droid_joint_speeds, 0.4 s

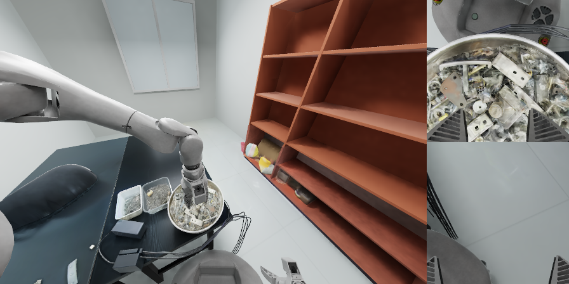R joints -105 -2 6 -117 1 -32 5, 203 -283 -177, 50 -2 -87, 0 -100 2, 119. L joints -64 43 130 -133 -5 15 -61, 353 98 143, 0 0 -100, -37 93 0, 67. Base. Camera 49 23 675, 84 1 -54, 1 -100 0

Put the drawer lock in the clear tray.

[0.00, 0.00, 0.00, 0.00, 0.00, 0.00, 0.00, 0.01, 0.05, -0.02, 0.02, 0.05, 0.05, -0.07, 0.04, 0.73, 0.000, 0.000, 0.000]
